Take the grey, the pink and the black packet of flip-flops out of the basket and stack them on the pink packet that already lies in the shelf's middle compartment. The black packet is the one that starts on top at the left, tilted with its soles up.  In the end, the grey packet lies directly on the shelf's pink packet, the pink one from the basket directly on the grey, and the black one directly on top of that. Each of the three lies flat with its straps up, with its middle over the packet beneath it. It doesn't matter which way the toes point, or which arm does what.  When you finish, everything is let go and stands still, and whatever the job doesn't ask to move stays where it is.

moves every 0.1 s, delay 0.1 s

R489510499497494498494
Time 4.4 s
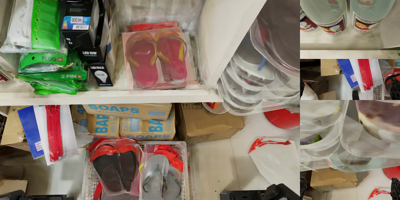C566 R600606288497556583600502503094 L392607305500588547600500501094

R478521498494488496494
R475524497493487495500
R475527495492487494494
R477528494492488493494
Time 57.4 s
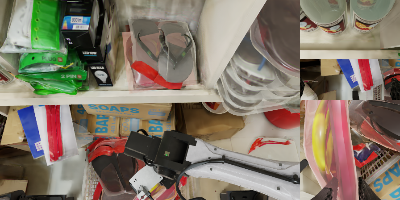C566 R508659261491599486439506579025 L392607305500588547600500501094

R502463493490530506490
R502463493490530507490
R502462492489530507490
R502462493489529507490
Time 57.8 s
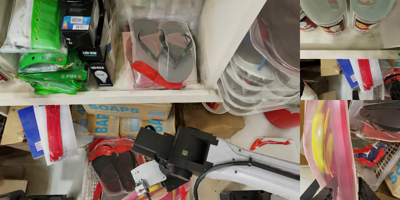C566 R509650258483597482462511592025 L392607305500588547600500501094

R502463493489529507490
R502464493489529508490
R501462494489529509490
R501462495489530509490
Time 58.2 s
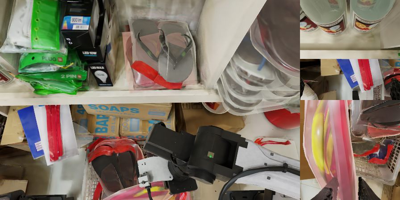C566 R511640255473594479487518598025 L392607305500588547600500501094

R502464496489530509490
R502465496489529509490
R501465498489529510490
R501465499489529510490
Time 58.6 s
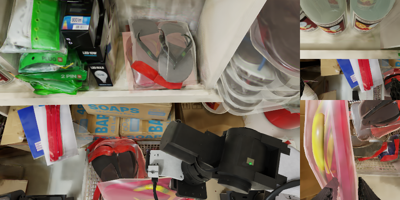C566 R514631253463591480513527596025 L392607305500588547600500501094

R501465501489529511490
R501465502490529512490
R501464504491528513490
R500464505491528514490
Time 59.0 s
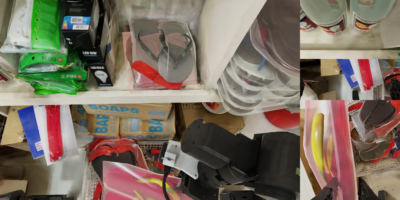C566 R517621252452586483535536586025 L392607305500588547600500501094

R499464508492528515490
R498464511493529516490
R497463515496529517490
R495463520498529518490
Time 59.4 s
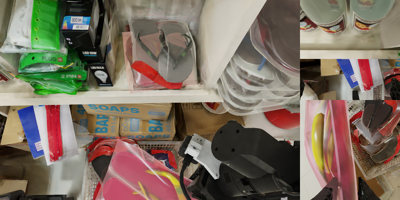C566 R521613250442581488553548570025 L392607305500588547600500501094

R493462524500530519490
R491461527501530520490
R490459531503530522490
R490457533504530523490
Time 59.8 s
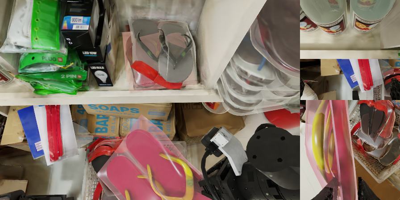C566 R524607253435576501565555552024 L392607305500588547600500501094

R489456535506530524490
R489456536507530524490
R488457539508531525490
R488458542508532525490
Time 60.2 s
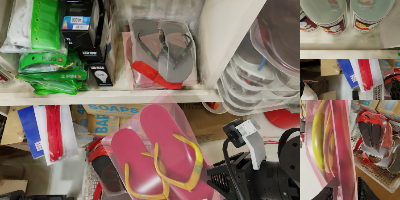C566 R525600258430569518570562535024 L392607305500588547600500501094

R487458545508532525490
R487457547509532526490
R485458549510533526490
R485458550510533527490
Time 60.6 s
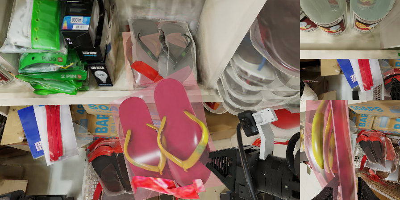C566 R525597266431562537571568518024 L392607305500588547600500501094

R483459552510533527490
R481462554510534527490
R479467555509534526490
R479472556509534526490
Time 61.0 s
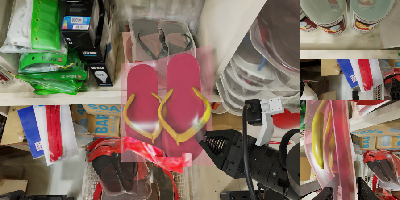C566 R522595277437553556565576502024 L392607305500588547600500501094

R479475557509534527490
R481477558509534527490
R481480558508534528490
R483482559508535529490
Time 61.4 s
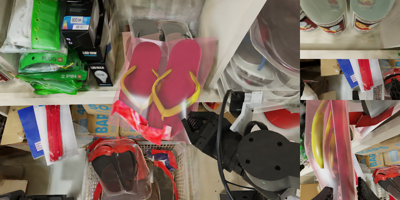C566 R515598288447547571556582488024 L392607305500588547600500501094

R484486558508534530490
R485490556508533530490
R491485544508526526490
R492487543508525526490
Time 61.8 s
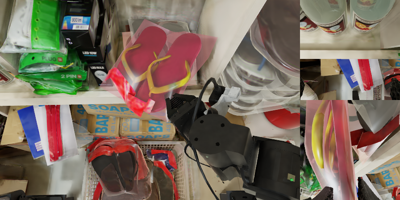C566 R509604301460542582540588475024 L392607305500588547600500501094

R492489544508526527490
R494489541508524524490
R497498541508521520490
R500497538509517518490
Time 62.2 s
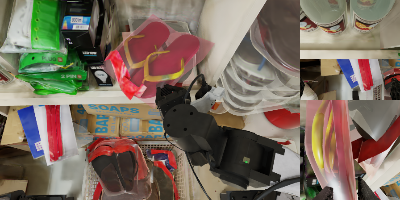C566 R505609309468539586526591468024 L392607305500588547600500501094

R502497538510515517490
R503494531510513514490
R503494524510510512490
R503493520510509511490
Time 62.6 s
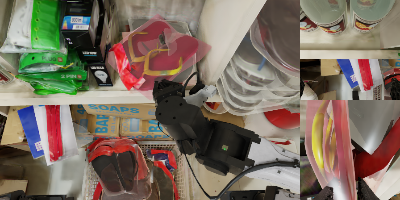C566 R504615315472537589519593468024 L392607305500588547600500501094

R504494519510508510490
R504495519509508509490
R505497517508508508490
R505498516507508507490
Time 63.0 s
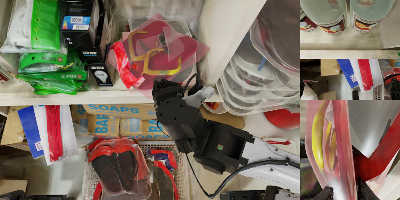C566 R504616316471534590515594470024 L392607305500588547600500501094

R506500515507507506490
R506503514506507505490
R506504514506507505490
R506504514506507504490
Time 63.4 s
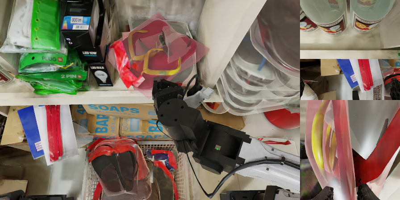C566 R504617317470532590513595471024 L392607305500588547600500501094

R506503514505507503490
R507502513505507503490
R507502513504507502490
R507502513504507502490
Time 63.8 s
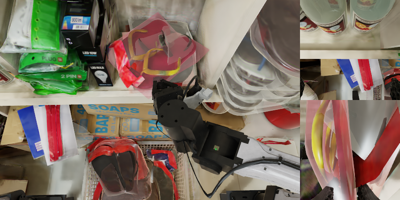C566 R504617317470531590511595472024 L392607305500588547600500501094

R507502513504507502490
R507501511504506502490
R508500509503505501490
R508499507503505500490
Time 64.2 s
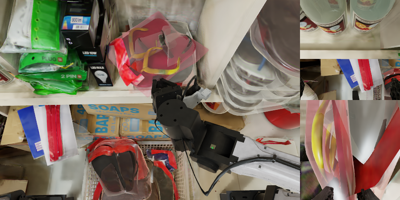C566 R503618319471528592509596473024 L392607305500588547600500501094

R507498505502504500490
R505498502502503500490
R503497500
R501497500
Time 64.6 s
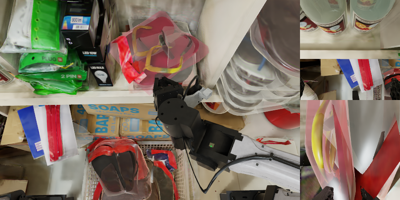C566 R505619320475527593509596474024 L392607305500588547600500501094

R500496500
R498496499
R496497498
R496497498
